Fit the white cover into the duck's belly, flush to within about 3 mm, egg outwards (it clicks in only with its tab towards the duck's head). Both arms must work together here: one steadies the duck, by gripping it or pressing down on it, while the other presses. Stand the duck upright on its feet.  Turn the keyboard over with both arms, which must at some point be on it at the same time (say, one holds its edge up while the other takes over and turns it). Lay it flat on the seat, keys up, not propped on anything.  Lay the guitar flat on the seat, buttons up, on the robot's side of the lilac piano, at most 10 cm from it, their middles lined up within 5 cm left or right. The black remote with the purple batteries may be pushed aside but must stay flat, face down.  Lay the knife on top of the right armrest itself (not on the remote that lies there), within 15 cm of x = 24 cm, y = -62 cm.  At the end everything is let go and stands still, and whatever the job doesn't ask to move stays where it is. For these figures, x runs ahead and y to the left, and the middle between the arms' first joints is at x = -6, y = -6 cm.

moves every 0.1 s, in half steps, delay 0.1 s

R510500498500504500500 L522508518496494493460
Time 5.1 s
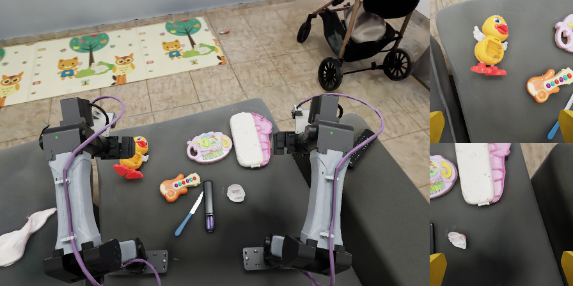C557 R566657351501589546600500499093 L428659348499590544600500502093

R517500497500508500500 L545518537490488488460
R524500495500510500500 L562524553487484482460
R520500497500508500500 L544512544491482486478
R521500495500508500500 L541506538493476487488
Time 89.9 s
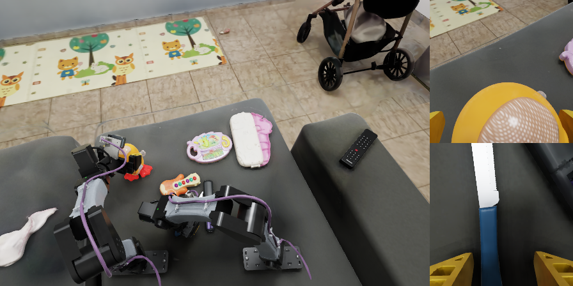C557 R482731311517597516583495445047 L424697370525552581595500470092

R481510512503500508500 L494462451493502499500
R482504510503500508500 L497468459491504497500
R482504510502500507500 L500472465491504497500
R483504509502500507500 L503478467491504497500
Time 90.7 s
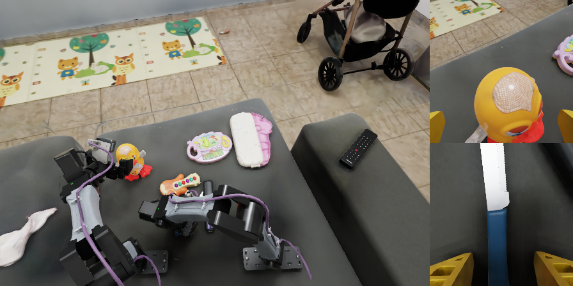C557 R480733312514598517583497445047 L420688362525553581596500471092

R496498502 L502480477494502500500
L504480479
L507486481
L507490487
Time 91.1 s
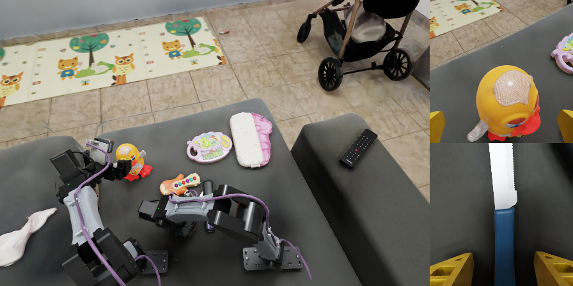C557 R479733313512598517583499445047 L420686360525553581596500471092

L505492489494502497500
L505492489
L505492491
L505496491
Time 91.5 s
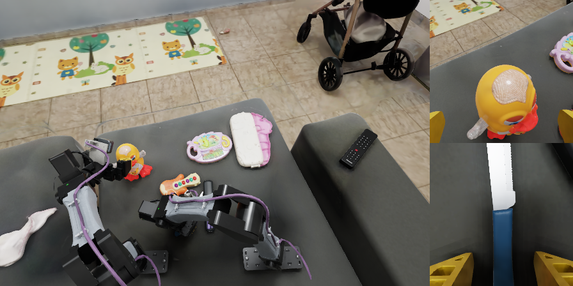C557 R479733312513598517583499445047 L420685359525554581595500470092

L504500493
L504500496
hold
hold
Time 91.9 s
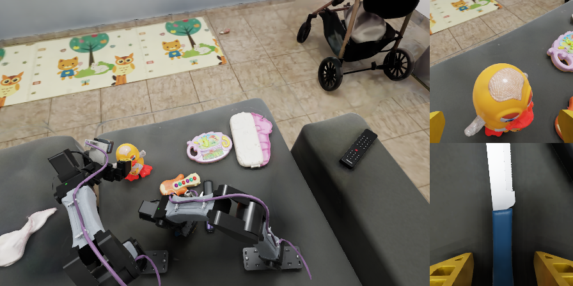C557 R479734312513598517583499445047 L421685358526555579595499470092

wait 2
R500500500
R500504500
R499504501
R496502502
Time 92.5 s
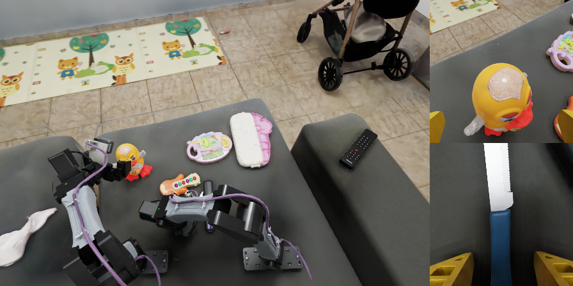C557 R480734312513598517583498445047 L421685358526555579595498470092

R496502502500500500460
R496502502500500500460
R497502500500500500473
R497502500500500500483
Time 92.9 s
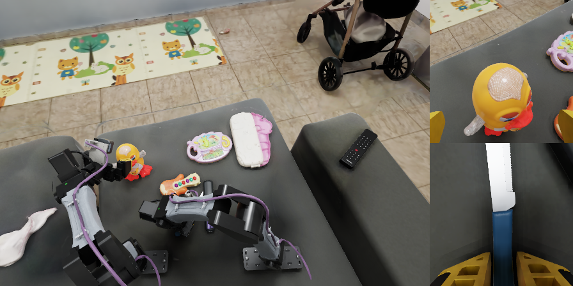C557 R480734312513598517583498445017 L421685358526555579595498470092

R497502500500500500483
R497502500500500500483
R497502500
R497502500
R497502500
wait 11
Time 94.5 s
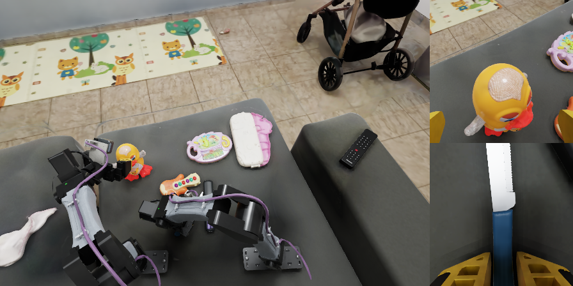C557 R479734313513598517583498445017 L421685358526555579595499470092

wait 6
L511490505494500495478
L524480509490502490478
L536474512481500485488
L544486509471498481500
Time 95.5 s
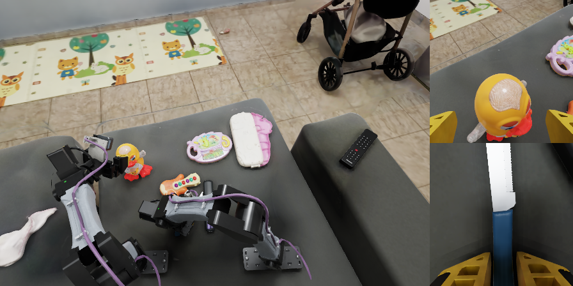C557 R479734313513598517583498445017 L422680360527553580595500468071

R499470501 L540504502465496478500
R500440503 L531520496463494478500
R504414504 L525528494461492480500
R513420501 L520532491467492483500
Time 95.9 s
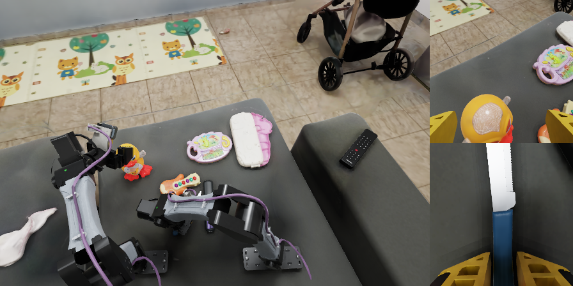C557 R477731313512598517583500445017 L428673363531556577594494466071

R529420522497500497490 L521528492468492484500
R540418546494500497490 L524524492468494487500
R543412565493500499490 L527518495467494485500
R534420549 L521522495470494488500
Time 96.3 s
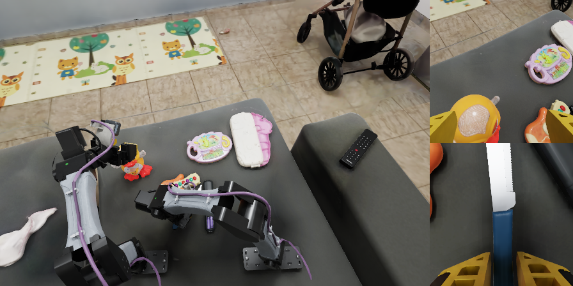C557 R479724319514598516582498443017 L432672364534560573594487468071

R537428540493494502490 L520526494470494488500
R542432540492494500490 L521528492467494488500
R547430552490494502490 L525524494467494488500
R540434546493496504490 L521522492470494491500
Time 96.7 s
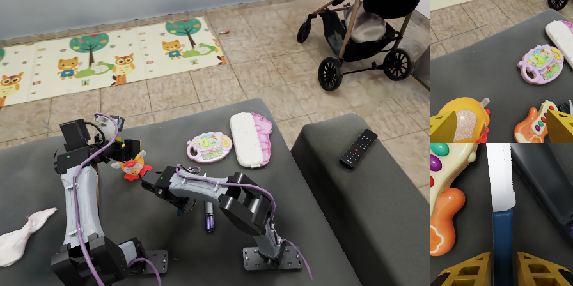C557 R483718329515598514582496442017 L436670364536563569593482469071

R545438543493494504490 L522524491470494491500
R546438538492492503490 L522526491467492491500
R549434547492492506490 L527524492464494491500
R544438538495494506490 L520528491469494492500
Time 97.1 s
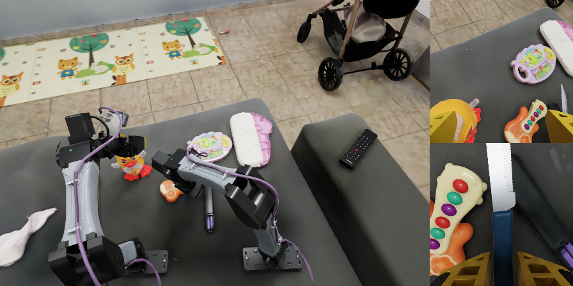C557 R488714339515598511581494442017 L440667365537566565593477470071

R549442535495494506490 L519530488469492492500
R555442532493492504490 L521532487467492494500
R558438541493494507490 L528526491464494494500
R549442533496494507490 L520526491469494495500
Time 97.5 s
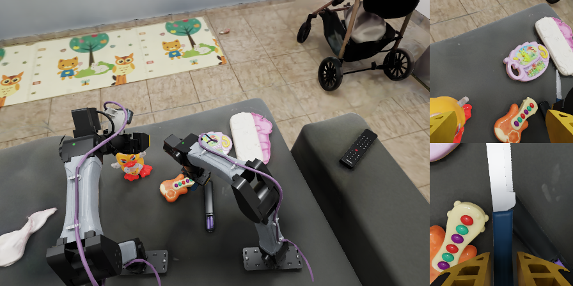C557 R495710348515599509581493442017 L444666365539569561592473472071

R553446528496494507490 L519530488467492497500
R556446525496492507490 L522534485466492498500
R562442534495492509490 L528532488465492497500
R552444527497494509490 L519532488469492498500
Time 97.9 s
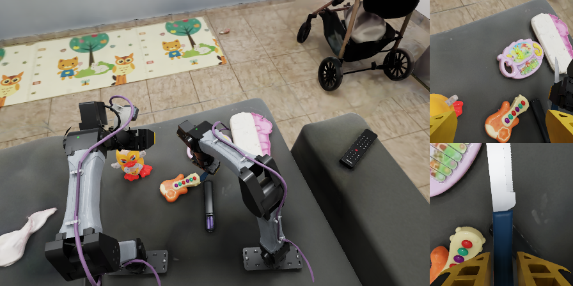C557 R504707357514599507581493441017 L449665365540573556592470474071

R557446524497494509490 L517534485467492500500
R560452518496492507490 L521536484467492500500
R566448524496492507490 L528534485466492501500
R554452518499494507490 L519536485469492501500
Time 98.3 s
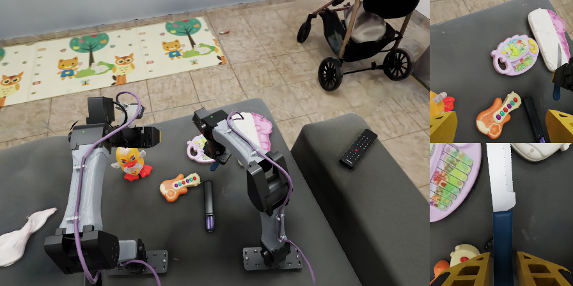C557 R513703364512599506580494441017 L453664365540576551592467477071

R557454515499494507490 L518536484468492502500
R561458511496492507490 L518538484466492504500
R570454516497492509490 L526540484466492504500
R558458511499494507490 L519540482469492504500
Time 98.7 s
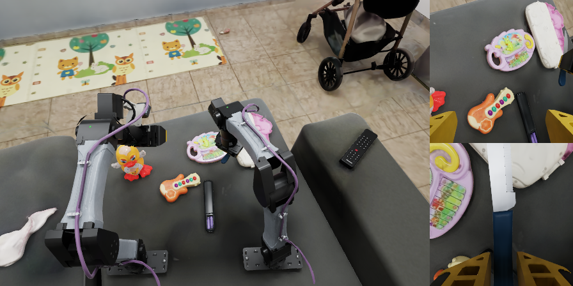C557 R524699370511599505580495441017 L458665364540579546592465480071

R560462507499494507490 L518544481468492505500
R561464503499492507490 L518544481468490508500
R570460508499492507490 L526544481468492508500
R558462505500494508490 L518544481471492508500
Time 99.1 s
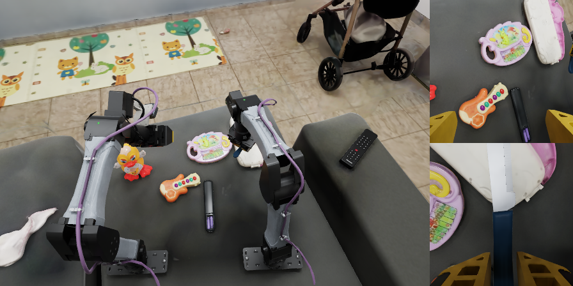C557 R535697374509599505580495440017 L463666363540582541592464483071

R561462503502492507490 L515546481471490508500
R559466498499492507490 L515548478469490509500
R569464499499492507490 L523550478468490511500
R557466498502494507490 L516548480471492511500
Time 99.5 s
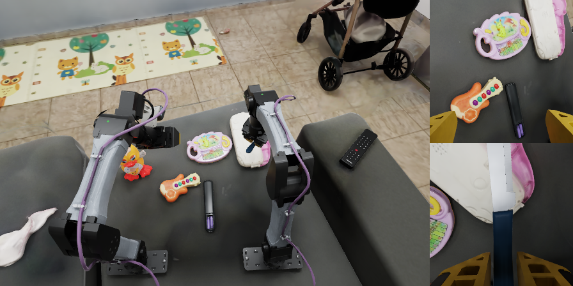C557 R547693377508600506580497440017 L468668361538585536592464486071

R561472494500492506490 L514550480472490512500
R561476491499492507490 L512552478472490515500
R571470492500492506490 L518556475472490515500
R556472493502494507490 L511554477472492515500
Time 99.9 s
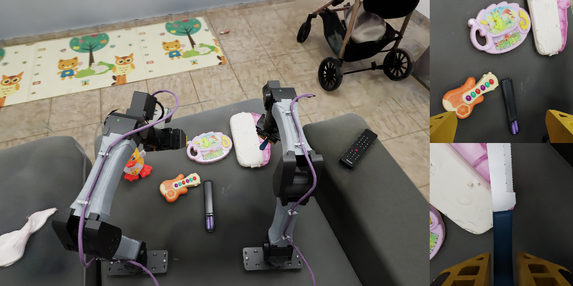C557 R559690378507600506580498440017 L473670359537588532593465489071

R558476488500492506490 L508558477474490516500
R558478486500490506490 L508562474472490518500
R568476487502492507490 L513568471472492518500
R556478487502494507490 L505566474474492516500
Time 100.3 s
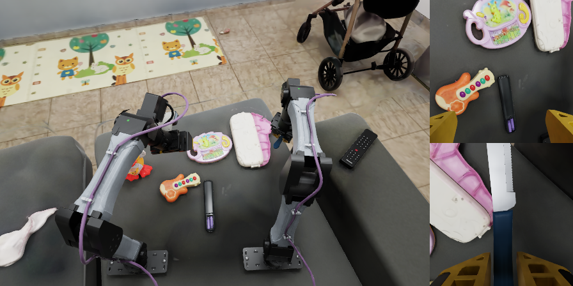C557 R571688378507599507580498440017 L477672358534589529594467491071

R556478481503492506490 L502572474472492518500
R555478477503490506490 L502576474474490519500
R563476477503490506490 L509580470472492521500
R552474480504492504490 L505572474476492519500
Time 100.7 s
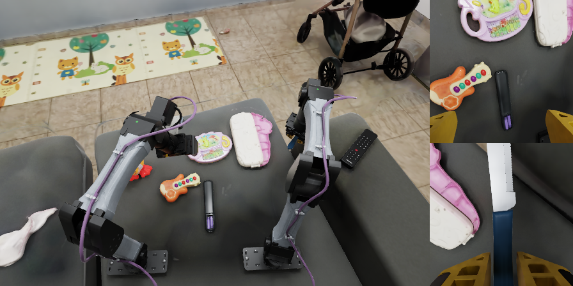C557 R583686376507599507580498440017 L481676355532592524595468494071

R553474479504494504490 L501570479479492519500
R553478473503492506490 L501572479481490520500
R563476468506492505490 L506576479481492520500
R550478473506494505490 L502568483482492519500
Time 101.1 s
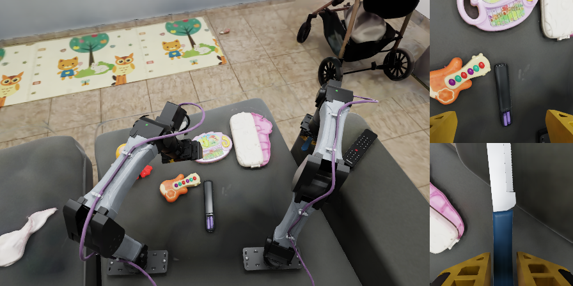C557 R595684373508599508580499440017 L484681352529594520596471496071

R549478469504492504490 L501568484484492520500
R549476469507490504490 L501570484484492520500
R556476464507490504490 L505576480484492520500
R546480469507492504490 L500572483484492520500
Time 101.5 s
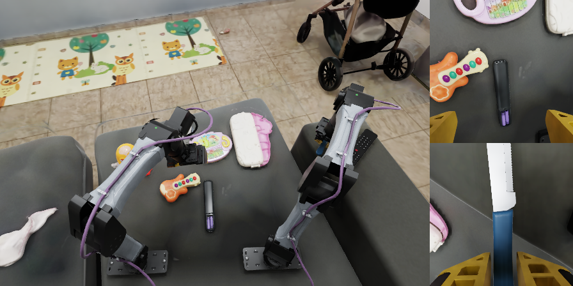C557 R606682367508599509580499440017 L487685350526595518597474498071

R546480466507492501490 L498570482485492522500
R543480463507492501490 L498570482488492522500
R551478458509492503490 L499576477487494523500
R541478465509492503490 L495570479487494523500
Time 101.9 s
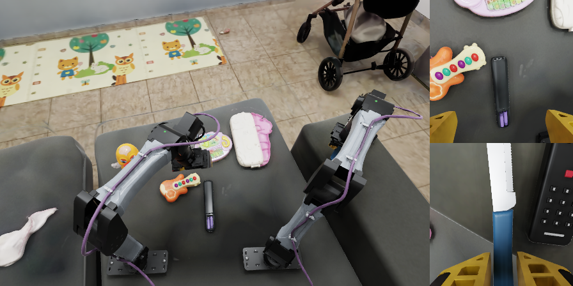C557 R616681361509599509580499440017 L490689348523596516597477500071

R543478461508492500490 L492570482488492522500
R540482458508490500490 L494570480489492523500
R544482451508490500490 L495576476488492524500
R536482459508492500490 L492568479489494523500
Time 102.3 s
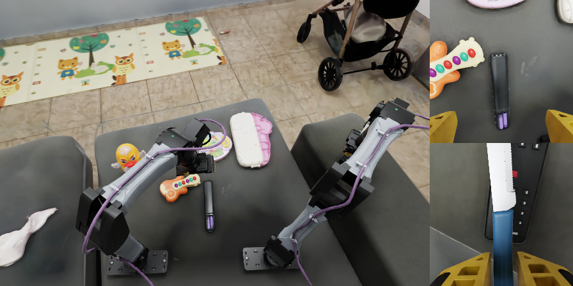C557 R626680353510599510580498440017 L493694346520597514598480501071

R536484457510492498490 L491570480489492523500
R534484455511492497490 L489572479489492523500
R539486447511492497490 L494576475489494526500
R531486455511492497490 L489570476491494524500
